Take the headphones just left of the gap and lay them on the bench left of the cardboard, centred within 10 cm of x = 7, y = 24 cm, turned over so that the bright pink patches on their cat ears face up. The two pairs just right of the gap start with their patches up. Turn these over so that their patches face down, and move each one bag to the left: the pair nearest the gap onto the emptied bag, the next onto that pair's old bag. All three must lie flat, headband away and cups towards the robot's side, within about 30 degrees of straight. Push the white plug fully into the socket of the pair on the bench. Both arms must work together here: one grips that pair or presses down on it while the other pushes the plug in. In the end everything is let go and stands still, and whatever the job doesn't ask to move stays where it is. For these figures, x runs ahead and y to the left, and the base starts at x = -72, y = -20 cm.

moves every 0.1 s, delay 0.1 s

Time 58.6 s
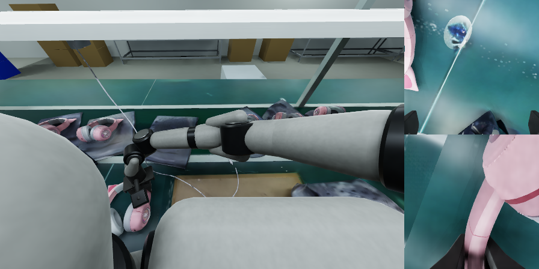C545 R447631297514598483411505455013e522551300 L394592278488599492413485454078e424498221

R498498499
hold
hold
hold
R500499500500500500532
R500499500500500500532
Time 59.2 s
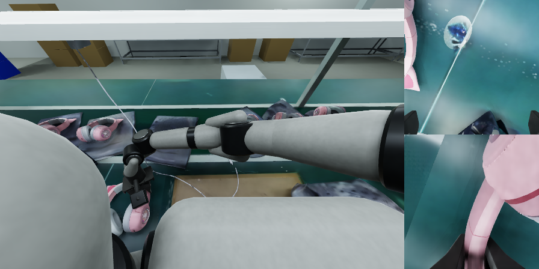C545 R446631297513598483411504455016e522551300 L394592278488599492413485454078e424498221

R500499500500500500526
R501500500500500500507
hold
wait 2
R499490502
R498481504
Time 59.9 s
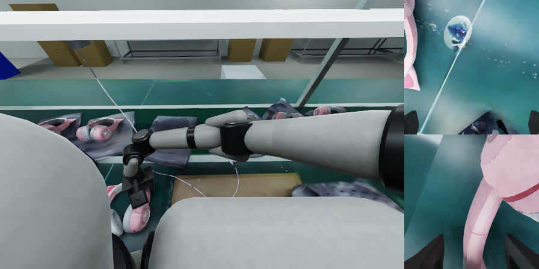C545 R446630297513598483411504455044e522550300 L394592278488599492413485454078e424498221

R496465507
R496455509
R509452512502500500500
R524455513503500501500e527457514
R550480518505501501488e546457517
